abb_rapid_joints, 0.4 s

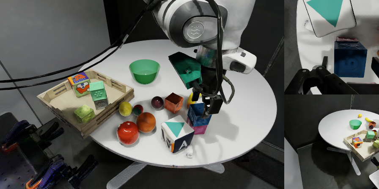R joints -10 43 -25 -94 21 132 0, 586 -352 114, -1 0 -100, 68 74 -1, 76. Camera 190 -448 487, 58 50 -65, 63 -77 -3
MoveAbsJ [-9.8,43.1,-24.7,-93.7,21.4,132.1,0.2], vmax, fine, tool0;
g_MoveTo 76.4;

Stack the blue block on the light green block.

MoveAbsJ [-11.0,46.1,-23.6,-91.8,22.7,133.4,-0.5], vmax, fine, tool0;
